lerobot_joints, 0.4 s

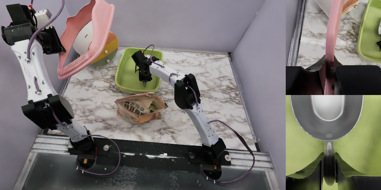R joints 42 146 131 -49 20 33, 446 49 27, 52 2 -85, 7 -100 1, 19. L joints 28 87 110 -66 22 4, 337 423 344, 76 1 -65, 18 -97 19, 9. Camera -184 27 827, 54 3 -84, 7 -100 1
{"right_j1.pos": 41.6, "right_j2.pos": 146.1, "right_j3.pos": 131.4, "right_j4.pos": -49.0, "right_j5.pos": 19.6, "right_j6.pos": 33.5, "right_grip.pos": 21, "left_j1.pos": 28.1, "left_j2.pos": 87.2, "left_j3.pos": 110.2, "left_j4.pos": -66.3, "left_j5.pos": 22.0, "left_j6.pos": 3.7, "left_grip.pos": 10}

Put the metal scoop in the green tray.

{"right_j1.pos": 41.6, "right_j2.pos": 145.5, "right_j3.pos": 131.9, "right_j4.pos": -49.5, "right_j5.pos": 19.5, "right_j6.pos": 33.4, "right_grip.pos": 51, "left_j1.pos": 28.1, "left_j2.pos": 87.2, "left_j3.pos": 110.2, "left_j4.pos": -66.3, "left_j5.pos": 22.0, "left_j6.pos": 3.7, "left_grip.pos": 0}
